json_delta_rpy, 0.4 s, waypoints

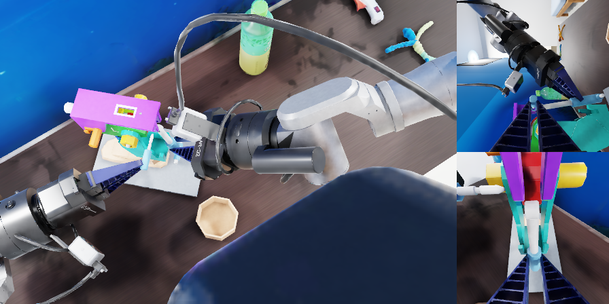R 394 -40 123, 55 59 -59, 73 -68 1, 18. L 361 34 216, -13 -99 2, -1 -2 -100, 10. Camera 136 6 878, 25 -15 -96, -52 -85 0

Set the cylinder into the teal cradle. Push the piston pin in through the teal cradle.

{"right": {"position": {"x": 0.4, "y": 1.6, "z": 6.8}, "rotation": {"roll": 0.0, "pitch": 0.5, "yaw": 0.0}, "grip": 0.00}, "left": {"position": {"x": 1.1, "y": 0.0, "z": -0.1}, "grip": 0.00}}
